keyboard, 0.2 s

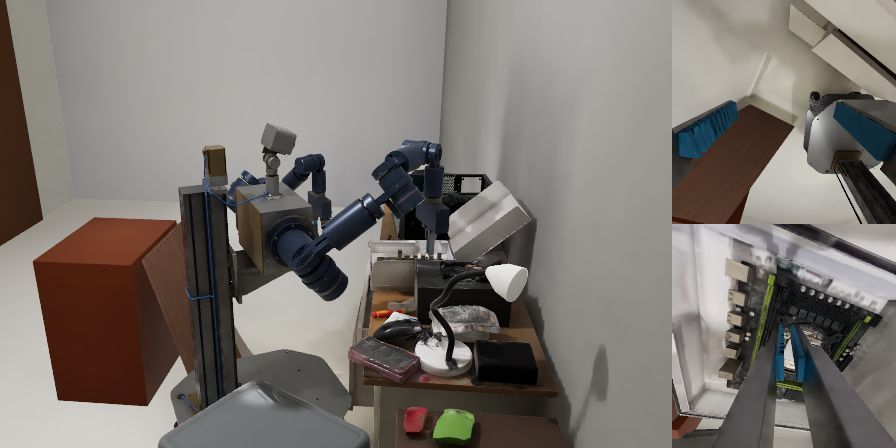R 291 736 1779, 0 100 -1, 24 -1 -97, 7. L -67 924 2430, 1 100 1, 39 0 -92, 92. Base. Camera 817, 0 34 94, 100 0 0

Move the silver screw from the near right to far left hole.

R> d2 r1 w3 x6
